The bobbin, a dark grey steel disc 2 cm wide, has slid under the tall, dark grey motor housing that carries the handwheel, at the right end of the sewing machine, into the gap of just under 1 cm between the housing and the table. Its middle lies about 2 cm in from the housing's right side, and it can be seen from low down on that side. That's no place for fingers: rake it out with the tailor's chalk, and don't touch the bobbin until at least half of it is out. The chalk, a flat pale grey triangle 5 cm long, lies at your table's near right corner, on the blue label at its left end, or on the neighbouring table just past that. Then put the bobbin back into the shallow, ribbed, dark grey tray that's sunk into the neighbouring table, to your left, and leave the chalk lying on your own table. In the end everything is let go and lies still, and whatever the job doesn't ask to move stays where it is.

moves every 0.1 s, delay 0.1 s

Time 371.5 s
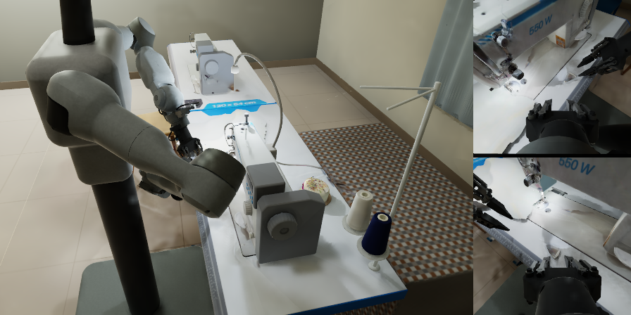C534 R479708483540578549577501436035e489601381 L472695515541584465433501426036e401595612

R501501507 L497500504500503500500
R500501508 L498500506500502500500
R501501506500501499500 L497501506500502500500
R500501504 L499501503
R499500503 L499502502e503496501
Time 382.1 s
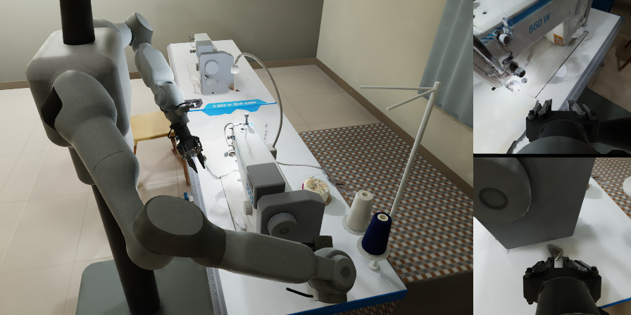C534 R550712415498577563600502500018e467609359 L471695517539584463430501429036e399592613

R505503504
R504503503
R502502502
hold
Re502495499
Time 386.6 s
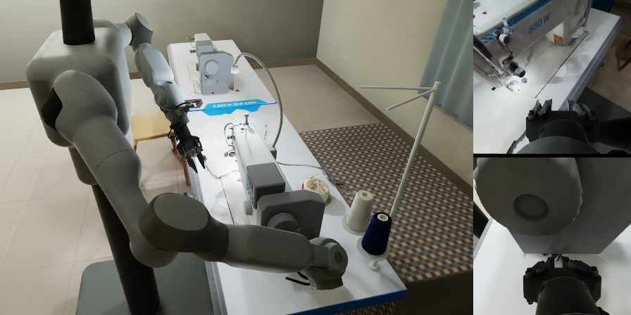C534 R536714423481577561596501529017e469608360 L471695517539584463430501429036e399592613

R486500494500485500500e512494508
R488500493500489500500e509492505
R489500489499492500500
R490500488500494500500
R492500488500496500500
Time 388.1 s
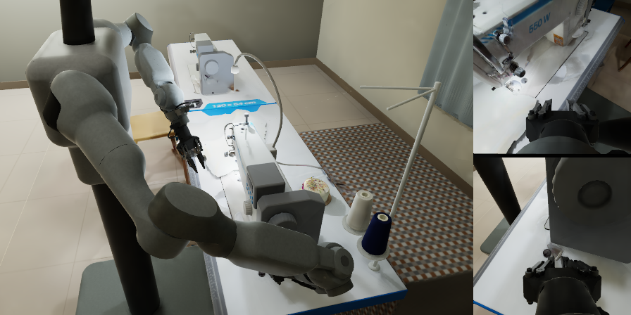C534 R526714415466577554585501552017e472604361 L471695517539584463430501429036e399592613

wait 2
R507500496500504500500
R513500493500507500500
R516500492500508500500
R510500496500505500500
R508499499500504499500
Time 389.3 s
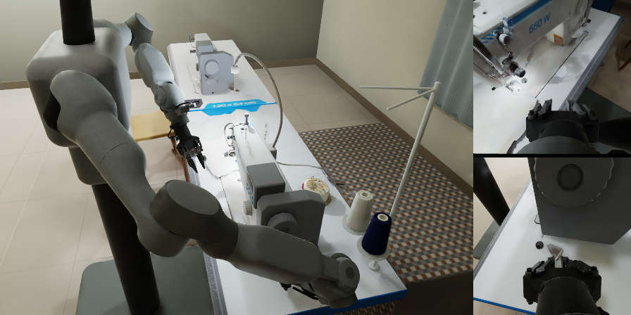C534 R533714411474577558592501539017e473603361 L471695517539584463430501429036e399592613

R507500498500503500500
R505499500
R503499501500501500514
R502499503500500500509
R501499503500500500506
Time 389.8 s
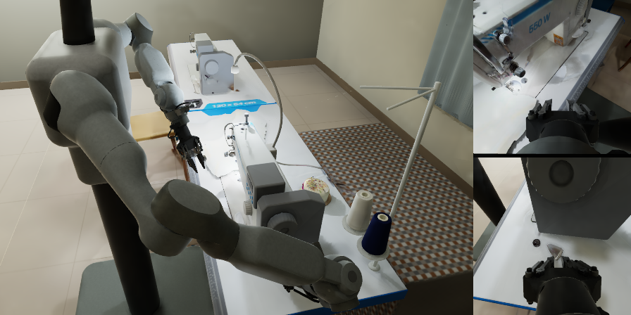C534 R535714410475578558593502537026e473603362 L471695517539584463430501429036e399592613

R501499502
hold
hold
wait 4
R497492501500500500510
R495484502500501500510
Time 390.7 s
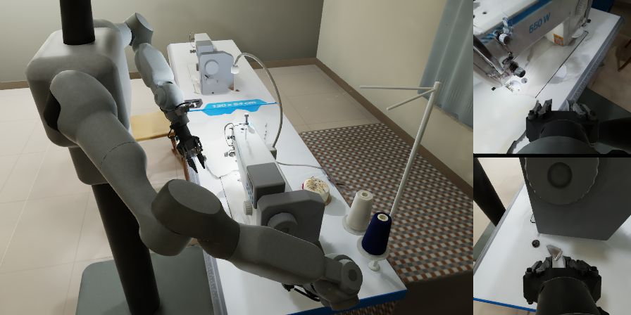C534 R534713411475577558593502537028e471602360 L471695517539584463430501429036e399592613

R485486501501507499507
R478493500500511499500
R473499495499509501500
R478500496500507501500
R482501497500506500500
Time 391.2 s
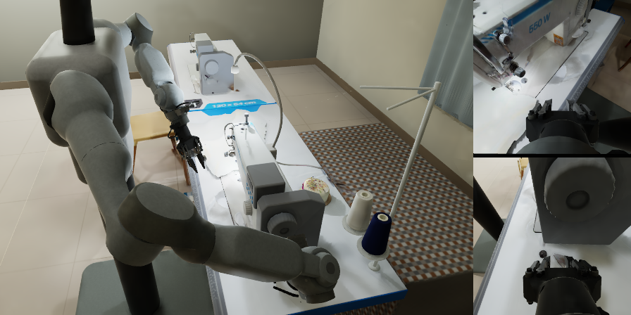C534 R527709413485577561597501524035e462596351 L471695517539584463430501429036e399592613

R483502497500505500500
R486501497500504501500
R489501497500504501500
R491501499500504500500
R490502498500503501500
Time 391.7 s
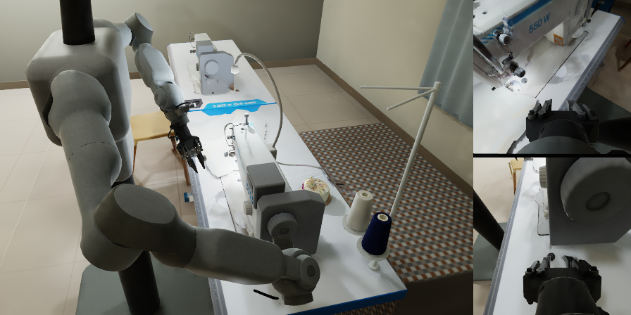C534 R522709413490577563599500516035e456593347 L471695517539584463430501429036e399592613

R490502498500503501500
R492501498500503500500
R493501498
R496501498
R498501498
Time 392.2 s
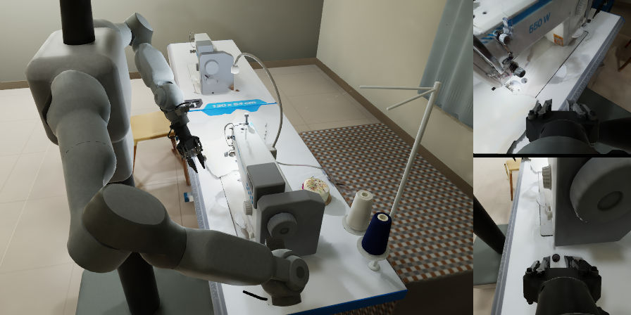C534 R520709413491577563599500513035e453592345 L471695517539584463430501429036e399592613

R498501498
R498501498
R498501498
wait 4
R500503503
R499505504
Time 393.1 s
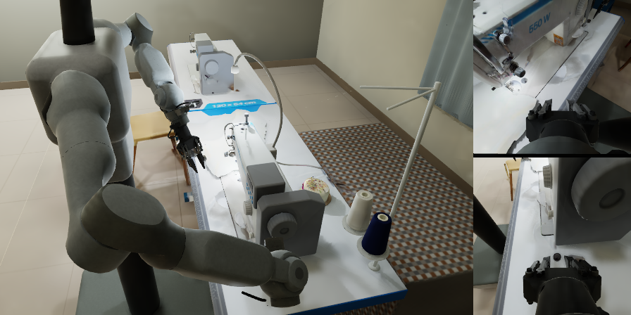C534 R519710412492577563599500513035e453592345 L471695517539584463430501429036e399592613

R498506505
R499504504
R500505503
R500507502
R500508501
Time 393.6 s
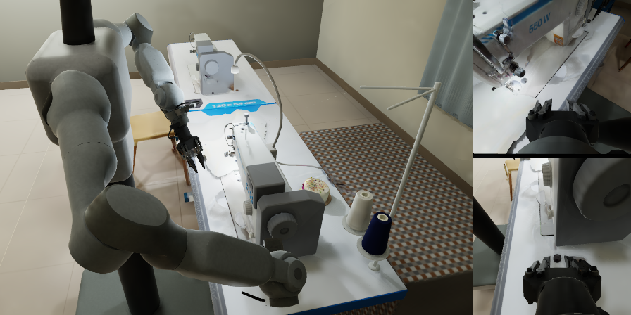C534 R519712414492577563599500513035e454592345 L471695517539584463430501429036e399592613

R500506500
R500503500
hold
R500501501499500500494
R500501501499500500494
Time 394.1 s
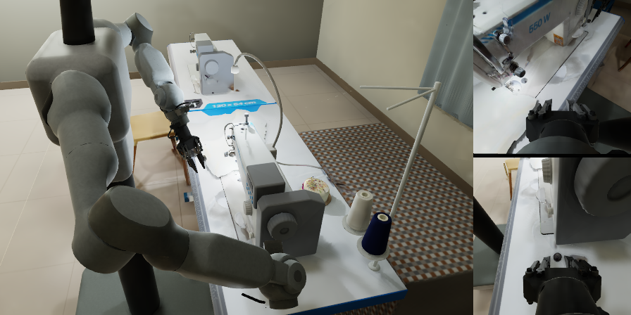C534 R519714414492577563599501512034e454593346 L471695517539584463430501429036e399592613

R500500501500499500488
R501500500500500500488
R501500500500500500488
R500500500500500500488
R500500500500500500490
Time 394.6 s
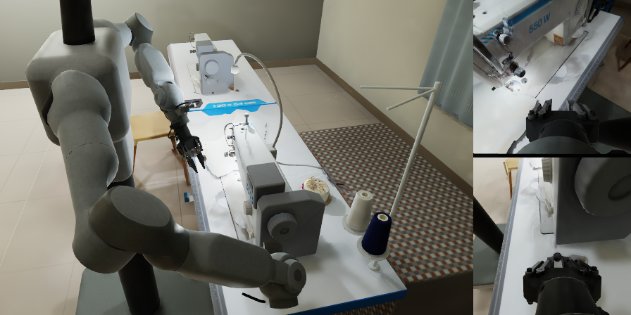C534 R519714414491577563599501513018e455593346 L471695517539584463430501429036e399592613

R500500500500500500490
R500500500500500500494
R500500500500500500494
R500500500500500500494
R500500500500500500504
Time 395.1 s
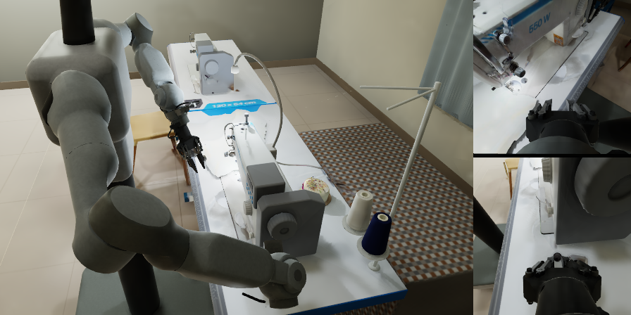C534 R519714414491577563599501513018e452591345 L471695517539584463430501429036e399592613

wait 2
R492487490500501500500
R485474479500503500500
R479477476500511500500
R476486482500517500500
R466495487499518502500
R465498489499519502500
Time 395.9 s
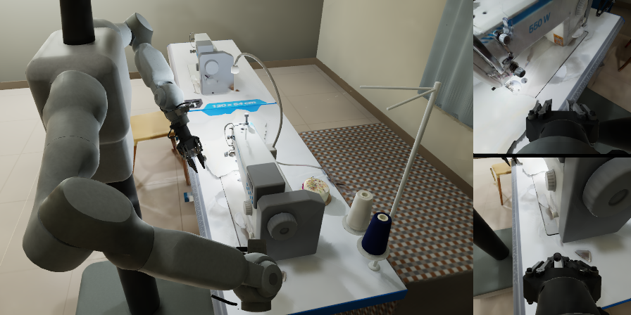C534 R511706408502577564600500496018e441583340 L471695517539584463430501429036e399592613

R467498498500519501500
R467499504500518502500
R469499516500512502500
R472499524500507501500
R478499532
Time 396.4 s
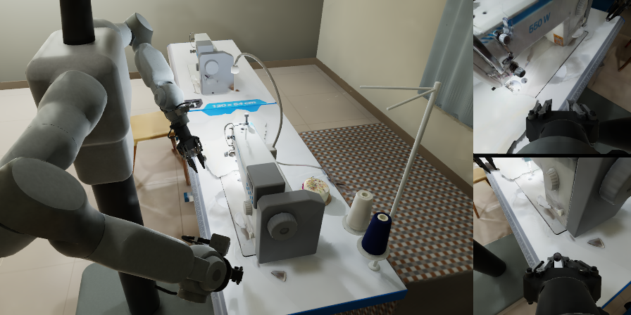C534 R497705412520577560594501467018e430573337 L471695517539584463430501429036e399592613

R482499535
R487499533
R488499535
R488500536
R488499540
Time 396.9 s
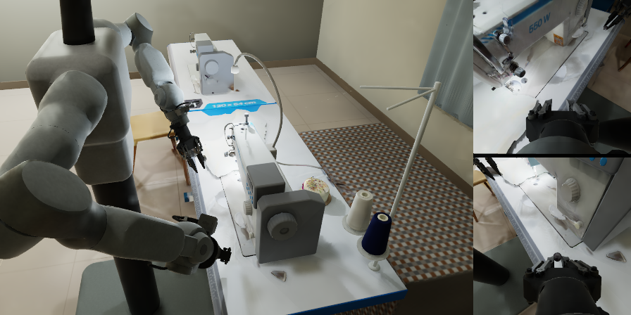C534 R491705428521578559594501466018e432575337 L471695517539584463430501429036e399592613

R491499528
R491499529
R491501531
R487499541
R490499528
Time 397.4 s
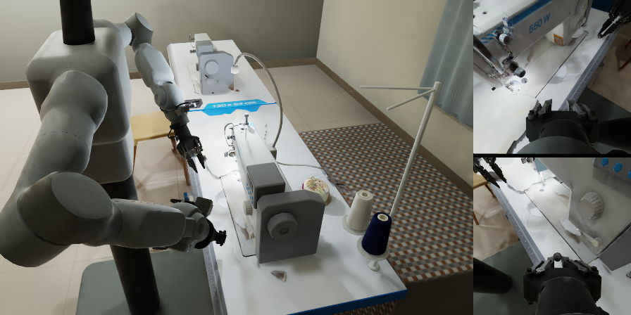C534 R488705443521578559594501466018e438581339 L471695517539584463430501429036e399592613

R490499529
R491501531
R487499541
R490499529
R491499529
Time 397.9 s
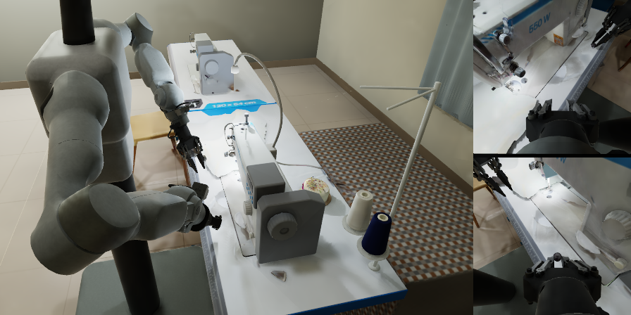C534 R484705457520577560594501467018e447589342 L471695517539584463430501429036e399592613

R492501532
R489499541e530522518
R491499529e522514514
R495501529
R499504533
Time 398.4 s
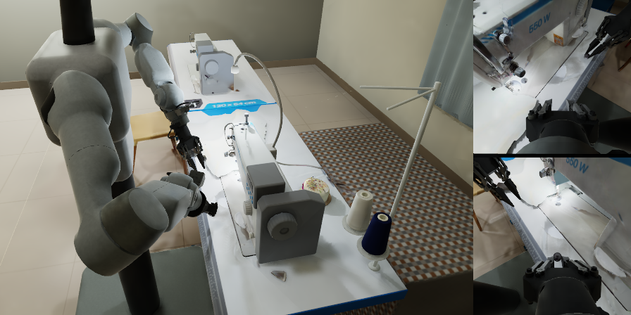C534 R481706470521578559594501466018e457598349 L471695517539584463430501429036e399592613

R498504538
R498503528
R499504522
R501506519
R501506519e517509517
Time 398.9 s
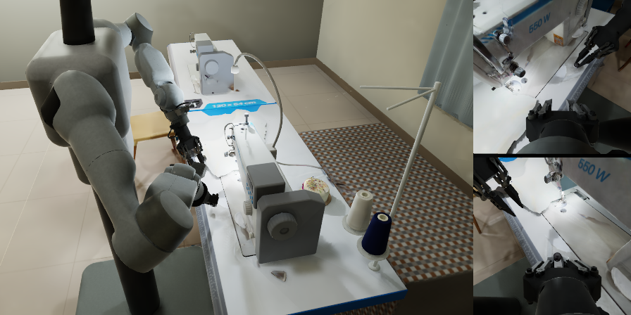C534 R482708483520577560594501467018e465606357 L471695517539584463430501429036e399592613

R501505515e516505515
R501504512
R501503510
R500502506
R500504503
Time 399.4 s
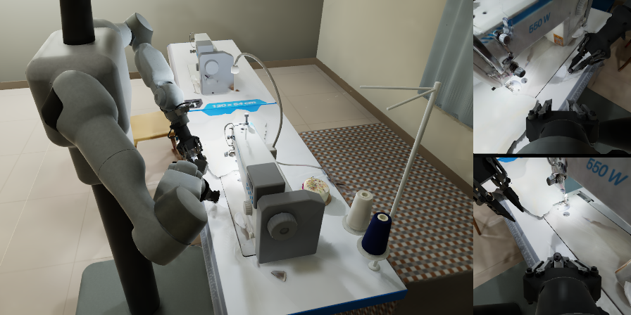C534 R482710489520577560594501467018e471609362 L471695517539584463430501429036e399592613

R501506501
R501507502e506499506
R500507502e507499506
R500505501
R501503500500500500515
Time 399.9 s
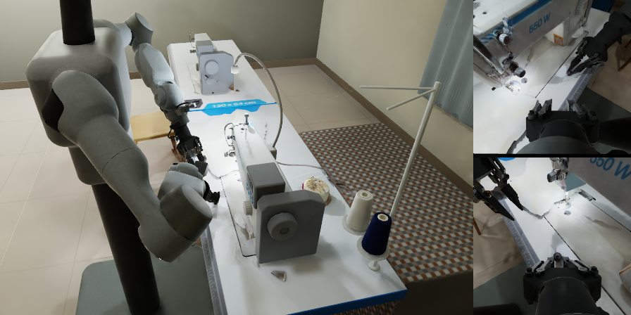C534 R482713489520577560594502467018e472610364 L471695517539584463430501429036e399592613

R501501500500500500515
R500501500500500500511
hold
hold
hold
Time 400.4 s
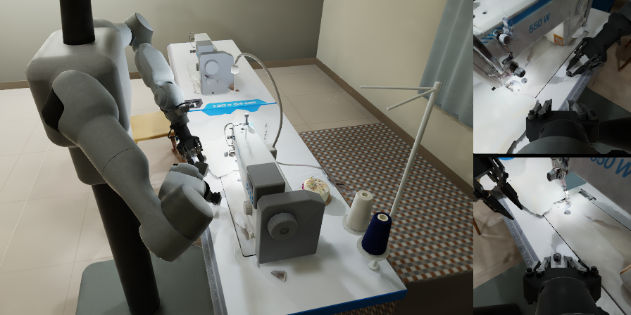C534 R482713490520577560594502467032e471608363 L471695517539584463430501429036e401593613

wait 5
R499489490 L504503493
R497478479 L508507485
R498476476 L508508484
R500481471 L508508485
R499484466 L509508484
R500487466 L508508484
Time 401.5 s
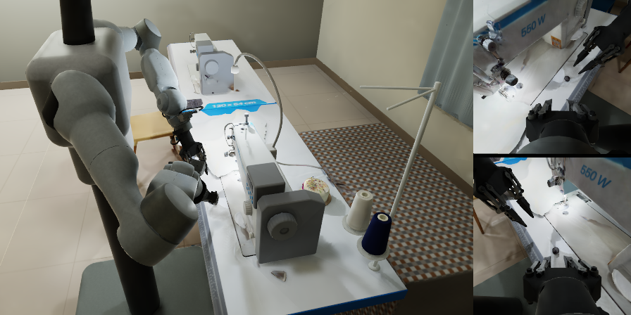C534 R480704479519577561595502468032e464600354 L475698509539584463430501429036e410598610

R501488465 L508508485e527506492
R501488463 L509509484e529505491
R502490463 L509508485
R502490465 L508508487
R501490469 L506507487
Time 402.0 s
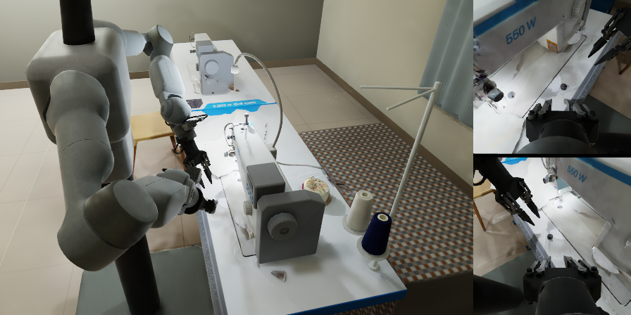C534 R479699463519577561595502468032e449588343 L478702501539584463429501429036e422602606

R501492472 L506506489e520502491
R501493477 L505505491e520498492
R502495484 L504504496
R502497493 L504504495
R502498498 L505504493
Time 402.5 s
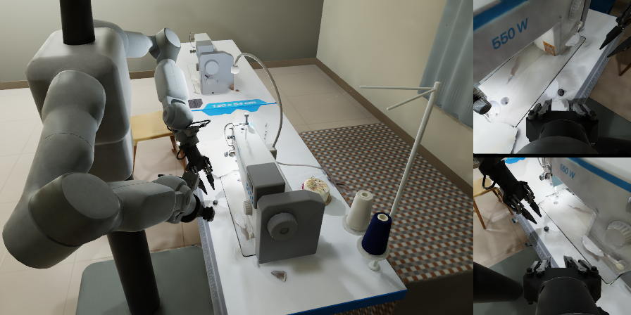C534 R479696454520577560594502467032e439581339 L481705496539584463430501429036e430603602

L504504492e516498493
L504503494e515495494
L503503497
L503503498
L502503497
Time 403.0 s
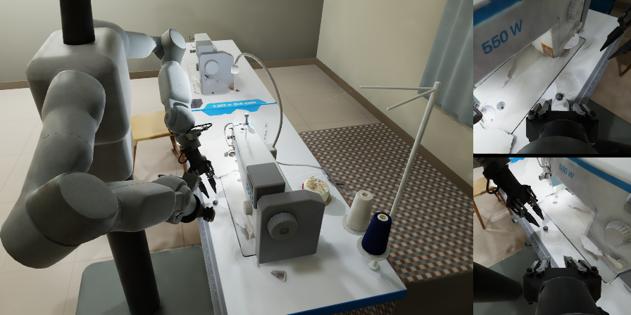C534 R479696454520577560594502467032e439581339 L482706493539584463429501429036e435603599

L502503496e511496495
L502502496e512495495
L502501500
hold
hold
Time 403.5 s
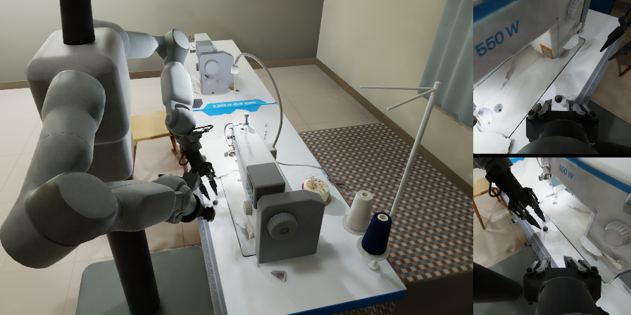C534 R479696454520577560594502467032e439581339 L483707491539584463430501429036e439603598

hold
L503503499
L504505497
L504506496
L503505497
L502504499
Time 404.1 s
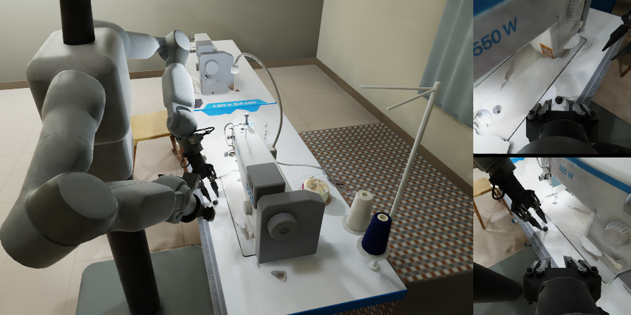C534 R479696454520577560594502467032e439581339 L485709491539584463430502429036e440604596

L500505499e507497497
L500505499e508497496
L500505500
L501504500
L500502500
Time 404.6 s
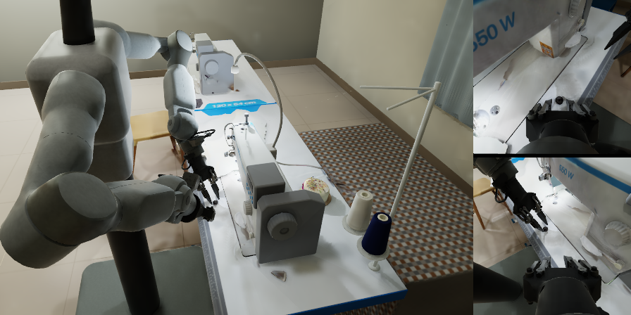C534 R479696454520577560594502467032e439581339 L485710490539584463430502429036e442603595

hold
L499501499500500500494
L499501499500500500494
L499501499500500500488
L499500500500500500488
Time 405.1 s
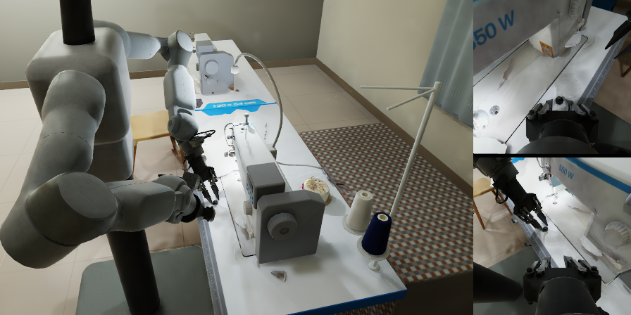C534 R479696454520577560594502467032e439581339 L485711490539584463430502429029e442604595

L499500500500500500488
L500500500500500500488
L500500500500500500488
L499500500500500500490
L499500500500500500494
